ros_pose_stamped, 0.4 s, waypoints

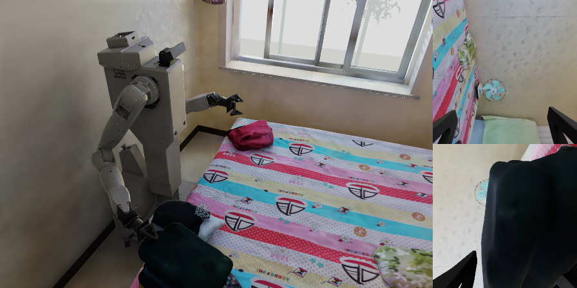R 315 -655 204, 93 -37 -8, -8 3 -100, 58. L 415 321 404, 97 -26 1, -1 0 100, 84. Camera 889 -1452 1375, -28 78 -56, 94 34 0
right_pose: {position: {x: 0.3151, y: -0.6552, z: 0.2040}, orientation: {x: -0.414, y: 0.607, z: -0.561, w: 0.380}}
right_gripper: {position: 0.0579}
left_pose: {position: {x: 0.4148, y: 0.3214, z: 0.4038}, orientation: {x: 0.558, y: 0.427, z: 0.434, w: 0.563}}
left_gripper: {position: 0.0845}

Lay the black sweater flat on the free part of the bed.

right_pose: {position: {x: 0.3133, y: -0.6556, z: 0.2569}, orientation: {x: -0.398, y: 0.586, z: -0.584, w: 0.396}}
right_gripper: {position: 0.0166}
left_pose: {position: {x: 0.4149, y: 0.3214, z: 0.4040}, orientation: {x: 0.559, y: 0.426, z: 0.434, w: 0.563}}
left_gripper: {position: 0.0843}
